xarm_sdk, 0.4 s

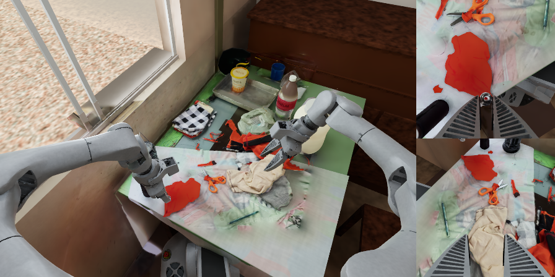R 547 -231 180, 0 47 -88, 100 0 0, 60. L 452 165 120, 5 -13 -99, -91 -42 1, 19. Camera -5 10 1025, 63 -2 -78, -6 -100 -2
right.set_servo_cartesian([547.5, -231.4, 179.8, 179.8, -28.0, 90.3])
right.set_gripper_position(423)
left.set_servo_cartesian([452.3, 165.0, 119.8, 179.2, -8.2, -64.8])
left.set_gripper_position(137)

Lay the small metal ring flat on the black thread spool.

right.set_servo_cartesian([547.6, -231.7, 179.7, 179.7, -27.9, 90.3])
right.set_gripper_position(425)
left.set_servo_cartesian([475.0, 209.3, 138.8, 179.4, -8.6, -62.4])
left.set_gripper_position(118)
